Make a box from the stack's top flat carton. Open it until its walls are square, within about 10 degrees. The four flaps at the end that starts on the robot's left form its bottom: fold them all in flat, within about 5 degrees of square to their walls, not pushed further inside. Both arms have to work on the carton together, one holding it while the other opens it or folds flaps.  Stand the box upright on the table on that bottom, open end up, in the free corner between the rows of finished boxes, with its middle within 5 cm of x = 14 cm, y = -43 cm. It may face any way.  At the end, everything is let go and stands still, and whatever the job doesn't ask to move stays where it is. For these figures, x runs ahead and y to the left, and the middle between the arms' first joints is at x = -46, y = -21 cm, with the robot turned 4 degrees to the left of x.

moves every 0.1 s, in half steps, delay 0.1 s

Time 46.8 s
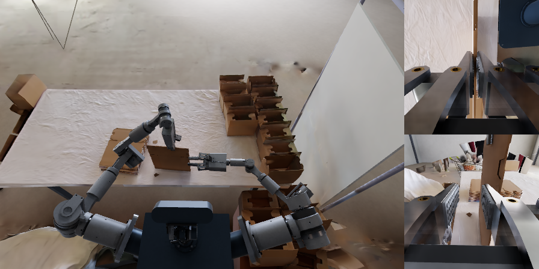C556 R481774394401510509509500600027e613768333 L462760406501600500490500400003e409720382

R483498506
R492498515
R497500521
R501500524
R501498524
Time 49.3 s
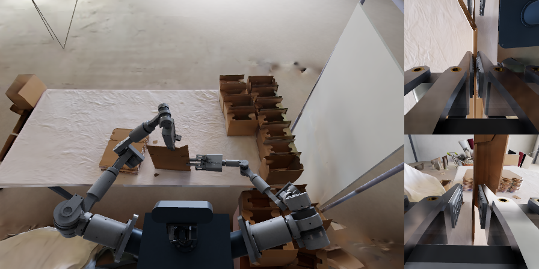C556 R478793403401511509509500600016e599771335 L462760406501600500491500400003e409720382

R495506503
R496506502
R496506502
R496506502
R496504502
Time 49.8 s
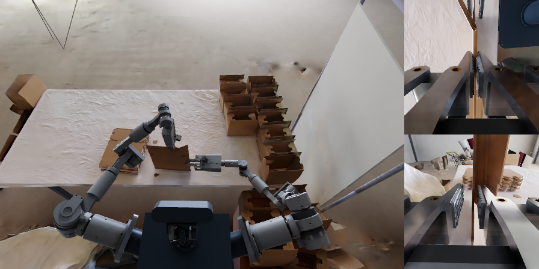C556 R477795403401511509509500600016e598771335 L462760406501600500491500400003e409720382

R497504499
R497504499
R496504502
R496504502
R498504501
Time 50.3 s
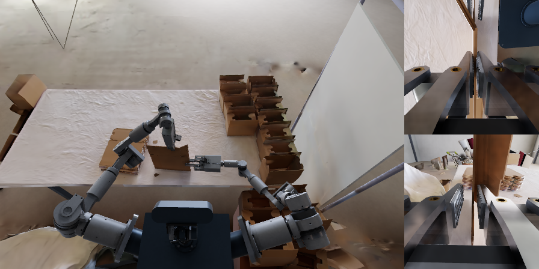C556 R476796403401511509509500600016e596771335 L462760406501600500491500400003e409720382

R498504501
R496502502
R496502502
R498504501
R498504501
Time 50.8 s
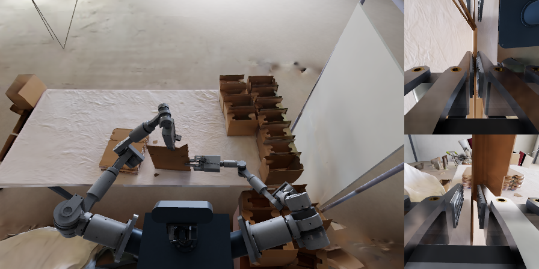C556 R476797403401511509509500600016e595771336 L462760406501600500491500400003e409720382

hold
R498500501500500500484
R500500500500500500484
R500500500500500500490
hold
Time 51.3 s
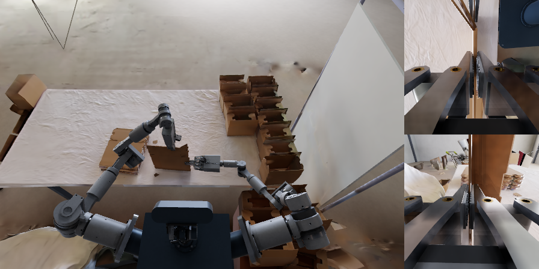C556 R476797404401511510510500600001e595771336 L462760406501600500491500400003e409720382

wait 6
L499498512500500500514
L498496523500500500510
L499496525500500500509
L501500524500500500510
L502504526500500500509
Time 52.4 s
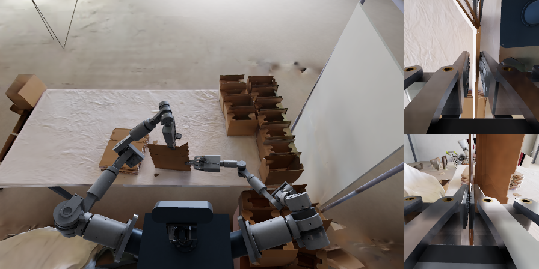C556 R476797404401511510510500600001e595771336 L462760410501600499490499400013e409718383

L503506528500500500508
L503506528
L502506526e495480507
L503510523500500500508e494484505
L499512525501500502508
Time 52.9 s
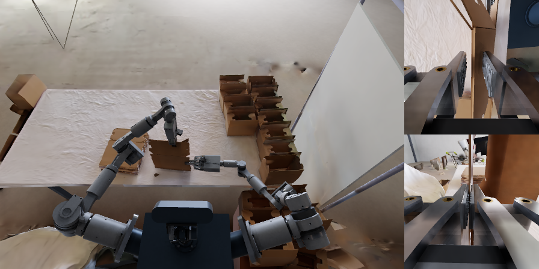C556 R476797404401511510510500600001e595771336 L463762417501600499490499400021e409715384

L501514524500500500507
L503514523
L502514521
L502516517500500500506
L501520515500498500506
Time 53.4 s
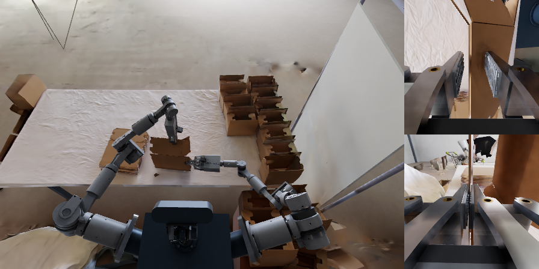C556 R476797404401510510510500600001e595771336 L463766423501600499491499400026e410714384

L502522517500500500505
L502522517
L502518513
L502520508
L502524508
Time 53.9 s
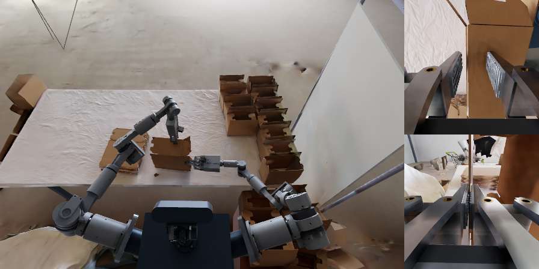C556 R476797404401510510510500600001e595771336 L463771427501600499491500400030e411714384

L499528507e494502501
L501524506e494500501
L498518505
L498514501
L486482478503496492500
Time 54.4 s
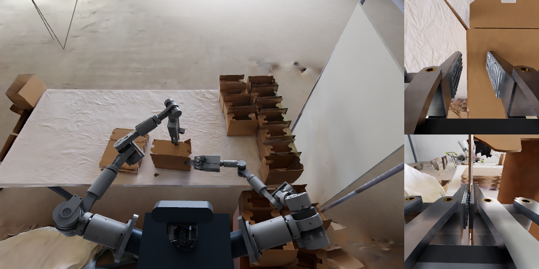C556 R476797404401510510510500600001e595771336 L464777428501600499491499400030e407717383

L476452456504492482500
L466446446503490476491
L463452436503490474491
L459454433504490473485
L459454433504490473494
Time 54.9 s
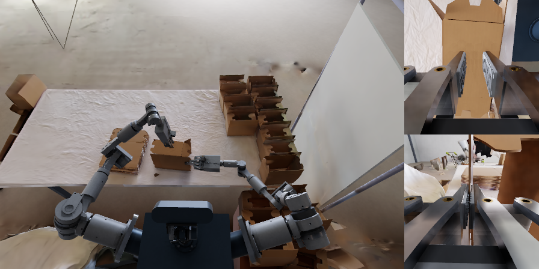C556 R476797404401510510510500600001e595771336 L457766415519598503498504400019e391725382

L460454435504490473491
L460452435504488473494
L460452435504488473488
L460452435504490473493
L476474463503494485500
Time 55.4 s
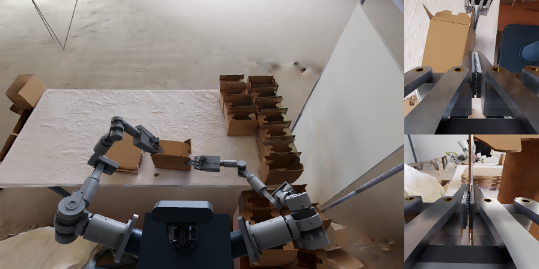C556 R476797404401510510510500600001e595771336 L446751395544589511511507401000e373736375

L492494493
hold
hold
R500500500500500500514
R500500500500500500512
R500500500500500500511
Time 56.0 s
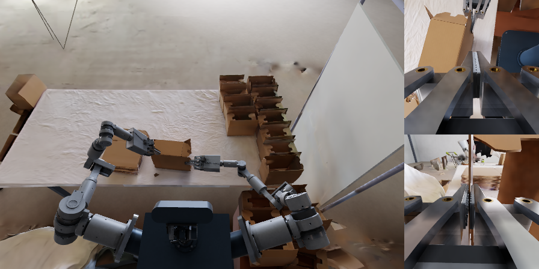C556 R476797404401510510510500600009e595771336 L444751394545588512512507401000e369738373

hold
hold
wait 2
R489494501
R479488502
R470482502
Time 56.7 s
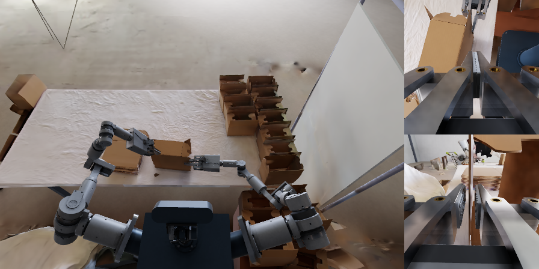C556 R474796404401510510510500600011e594771336 L444751394545588512512507401000e369738373

R467478501
R470478502
R472482503
R485490501500500500489
R496496500500500500489
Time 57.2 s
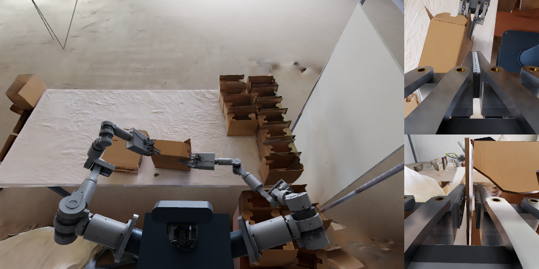C556 R467791405401510510510500600009e591770338 L444751394545588512512507401000e369738373

R500500500500500500494
hold
hold
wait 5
L504506498499502498500e498506496
L512520494494504492500e492526479
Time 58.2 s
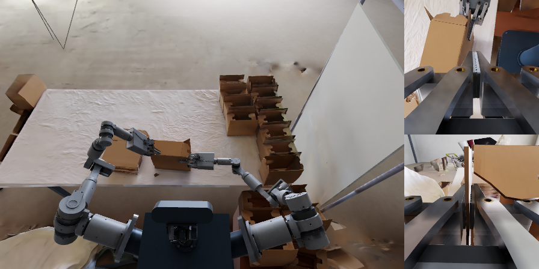C556 R466791405401510509510500600002e590770338 L445750394546588512512507401000e368741371

L520542490489504483500e481550458
L523560488487504475500e471574434
L520574490486502469500e465586410
L512586496486498464500e461590388
L497598504491490464500e458588369
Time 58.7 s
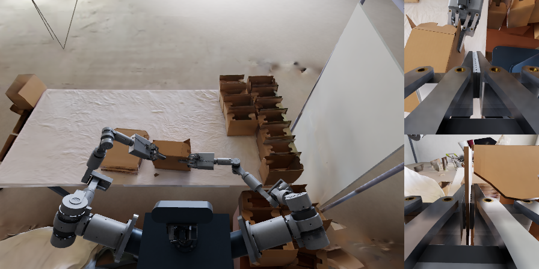C556 R466791405401510509510500600002e590770338 L451763393564577503508497400000e363754357

L477606512495482469500e459578353
L453616513498476474500e461564345
L432622512503472480500e464548341
L413624506505470488500e471532346
L406616496504470495500e478518361
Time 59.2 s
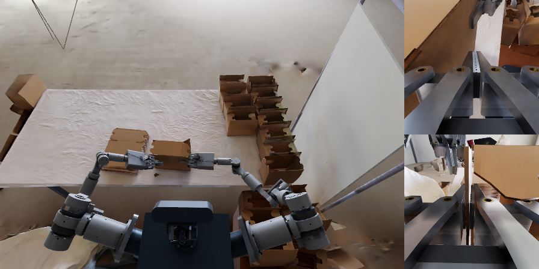C556 R466791405401510509510500600002e590770338 L441791398580558518525496403000e353770320

L410600490505474502500e483506383
L426578486505480504500e489500412
L453548488502488504500e493498447
L482520491e499498480
L497502499
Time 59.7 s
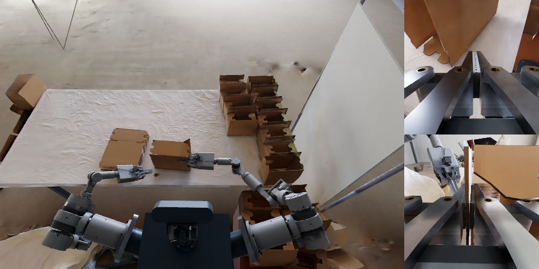C556 R466791405401510509510500600002e590770338 L423811396574558534542500409000e350772297

hold
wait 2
L504502512
L507502523
L507502519
L507502519
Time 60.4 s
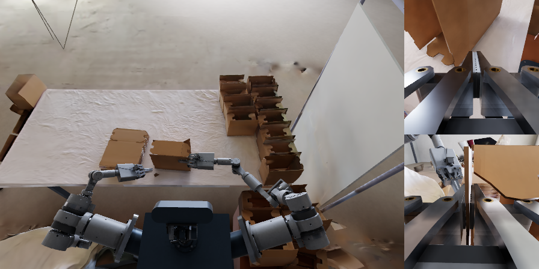C556 R466791405401510509510500600002e590770338 L423811399574557535542500409000e351773299

L510502524
L508500521
L508500521
L510502524
L510500520
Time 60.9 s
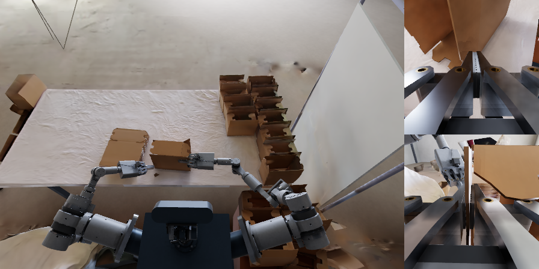C556 R466791405401510509510500600002e590770338 L425812405574557535542500409000e352773304

L508500521
L508500525
L508498521
L510498520
L512500523
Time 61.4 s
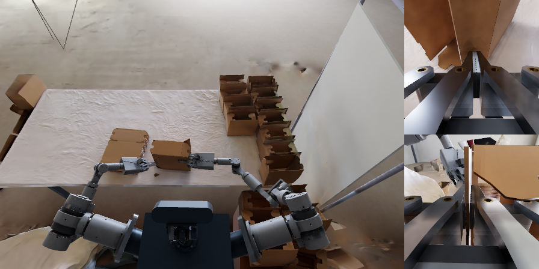C556 R466791405401510510510500600002e590770338 L427812410574557535542500409000e354773310

L510498520
L514498518
L518500518
L516500514
L514498515
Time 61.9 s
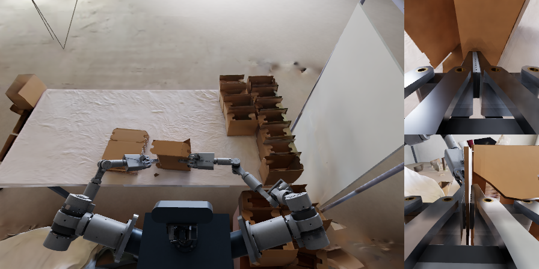C556 R466791405401510510510500600002e590770338 L431812415574557535542500409000e356773315

L519498520
L517500516
L511500508
L506500504
L500494504
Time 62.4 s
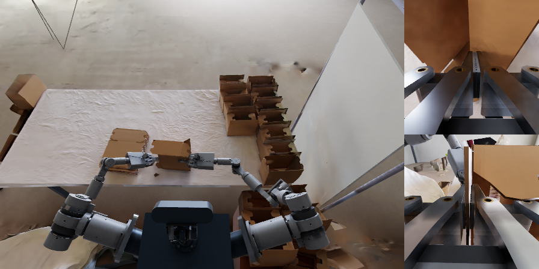C556 R466791405401510510510500600002e590770338 L434812418574557535542500409000e358773319

L494490505
L466472526502500495500
L440456546504500489500
L432448561505498488500
L444448562507500487500
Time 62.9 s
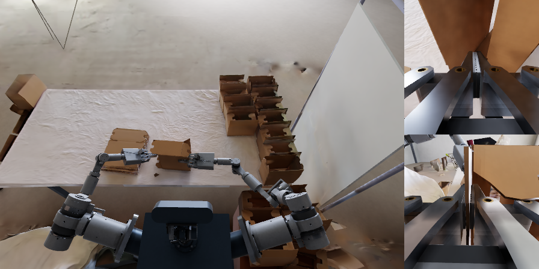C556 R466791405401510510510500600002e590770338 L425804426578552535542499409000e355770325

L470446574508500485500
L492444585507498483500
L512468550506498490500
L522498511
L516508496
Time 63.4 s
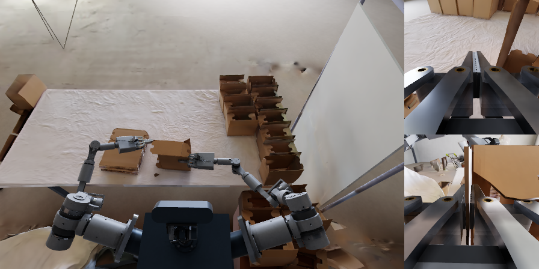C556 R466791405401510510510500600002e590770338 L422794440582541539543500410000e354766335

L519510493
L523510493
L518508495
L512508489
L515510481
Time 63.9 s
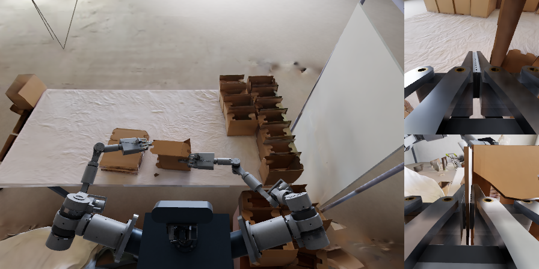C556 R466791405401510510510500600002e590770338 L427796438582541539543501410000e357768333

L515510477
L511510474
L506508481
L506508481
L509506478
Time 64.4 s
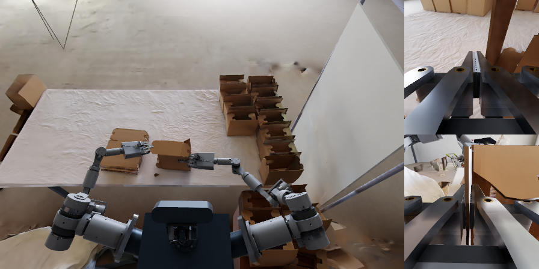C556 R466791405401510510510500600002e590770338 L429798433582542539543501410000e358770328

L509506482
L509506482
L511506478
L509506482
L512506483
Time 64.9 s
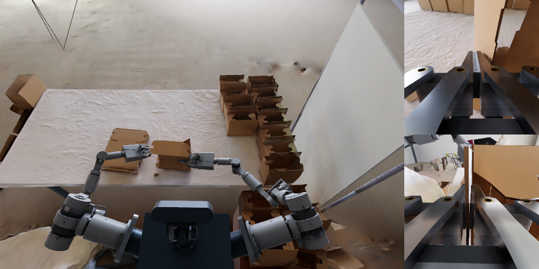C556 R466791405401510510510500600002e590770338 L432800429582542539543501410000e358772324

L514506479
L511506481
L506502490
L506500495
L500496496
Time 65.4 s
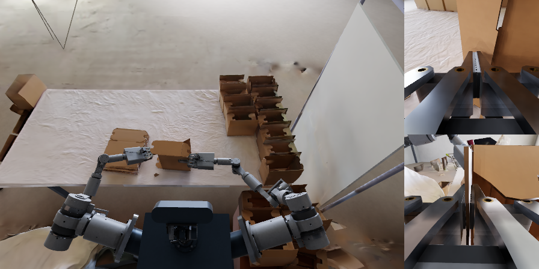C556 R466791405401510510510500600002e590770338 L434801425582542539542501409000e359773320

L492492497
L460470496
L431448492
L425436493
L435434491
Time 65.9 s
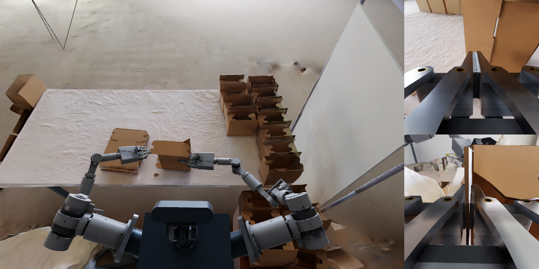C556 R466791405401510510510500600002e590770338 L424791423582542538542500409000e352771320

L462420488
L486408485
L522418482
L551432481
L540476486
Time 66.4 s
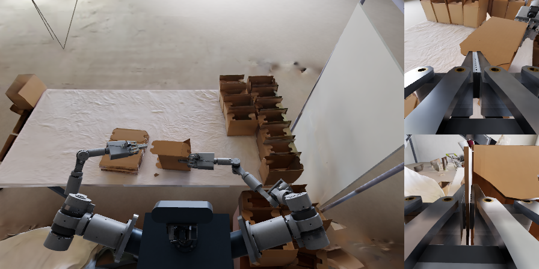C556 R466791405401510510510500600002e590770338 L422772419582542539543500410000e344766320

L518514495
L506520499
L506518499
L506524499
L505522497
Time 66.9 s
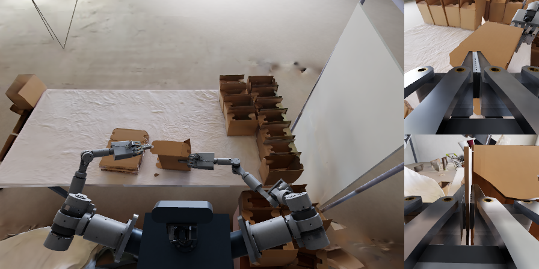C556 R466791405401510510510500600002e590770338 L427774418582542539542501409000e347768320

L508520498
L508524498
L508520498
L508520498
L511524499
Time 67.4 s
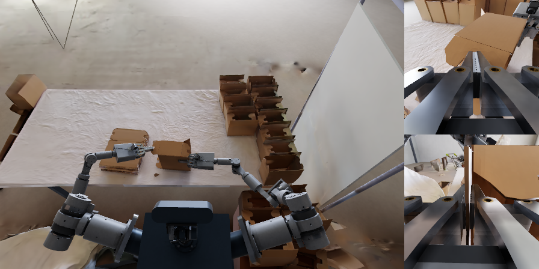C556 R466791405401510510510500600002e590770338 L429779418582542539543501409000e349770318

L508520498
L510518497
L513522498
L510518497
L510518497
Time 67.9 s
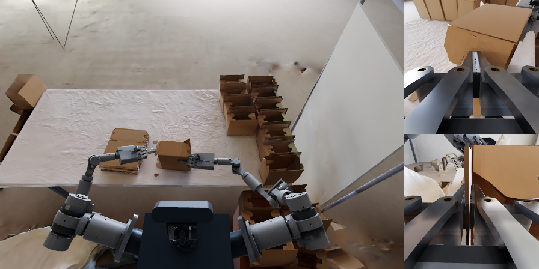C556 R466791405401510510510500600002e590770338 L431784418582542539542500409000e352771317

L515522499
L513518498
L508510498
L506506499
L501498497
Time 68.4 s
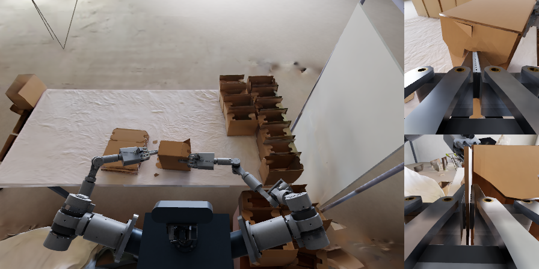C556 R467791405401510510510500600002e590770338 L434788417582542539543500409000e353772315

L491492496
L465472489
L444452482
L433444483
L432446481
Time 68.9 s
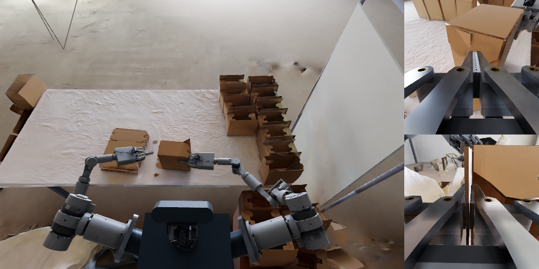C556 R466791405401510510510500600002e590770338 L425780414583542538542500409000e348770314

L459470490
L487492497
hold
hold
hold
R500486500496500488499
